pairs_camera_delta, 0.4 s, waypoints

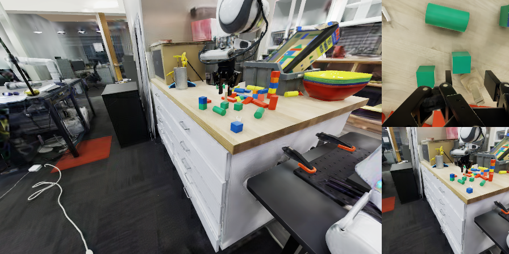R 159 -159 642, 7 88 46, -65 -31 69, 46. Camera 249, -6 -88 -47

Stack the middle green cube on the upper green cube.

position x=+1 y=+50 z=+20 rotation rx=+0.4 ry=-2.3 rz=-0.5 grip=-1
